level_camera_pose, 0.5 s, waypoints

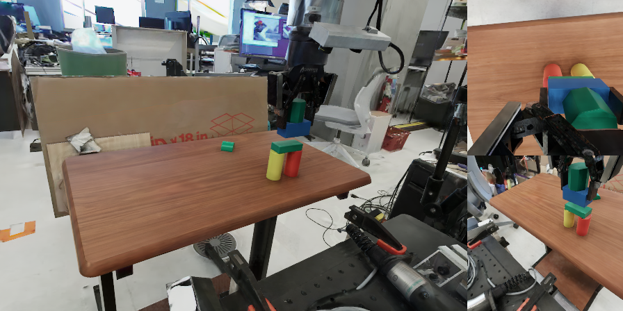R 134 151 527, 1 100 1, -88 2 -47, 59. Camera 273, 4 40 92, 100 -9 0
R533538382501600501412502453059

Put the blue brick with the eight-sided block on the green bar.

R532543384500600500412500452019
